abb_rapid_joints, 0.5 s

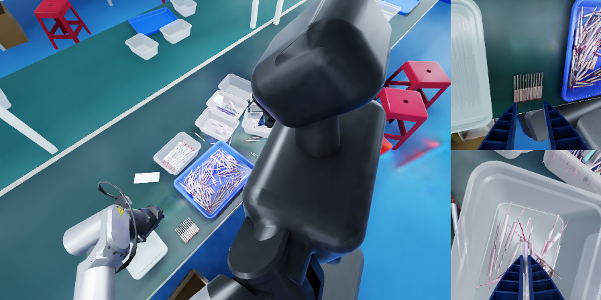R joints 10 -93 46 -122 167 -29 139, 198 -416 38, 35 -1 -94, 44 -88 17, 5. L joints -54 75 -59 -103 -83 -68 -114, 335 213 151, -6 -32 -94, -20 -92 33, 29. Camera 62 257 917, 22 -45 -86, -90 -44 0
T_ROB_R: MoveAbsJ [10.2,-93.4,46.0,-121.6,167.3,-28.8,139.1], vmax, fine, tool0;
T_ROB_R: g_MoveTo 5.0;
T_ROB_L: MoveAbsJ [-53.9,74.8,-58.9,-103.4,-83.2,-67.5,-113.7], vmax, fine, tool0;
T_ROB_L: g_MoveTo 29.2;

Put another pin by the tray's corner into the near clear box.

T_ROB_R: MoveAbsJ [10.0,-93.4,46.0,-121.6,167.3,-28.7,138.9], vmax, fine, tool0;
T_ROB_R: g_MoveTo 20.0;
T_ROB_L: g_MoveTo 29.9;
